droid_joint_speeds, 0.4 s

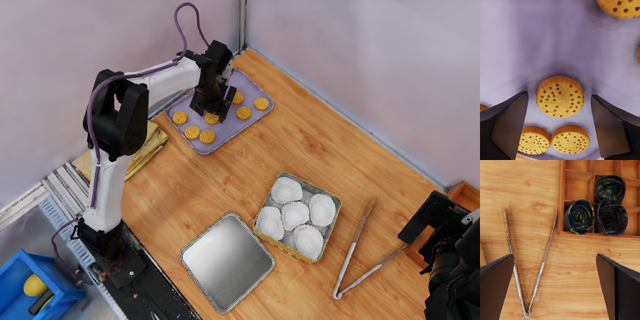R joints 20 100 99 -37 21 1, 468 -196 274, 82 -7 -57, 5 -98 19, 86. L joints 14 131 103 -45 -3 -10, 459 425 20, 26 13 -96, 41 -91 -1, 67. Camera 156 2 764, 31 30 -90, 71 -71 0

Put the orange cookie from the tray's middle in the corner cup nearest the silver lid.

[0.00, 0.00, 0.00, 0.00, 0.00, 0.00, 0.00, 0.00, -0.02, -0.02, 0.01, 0.01, 0.00, 0.55]
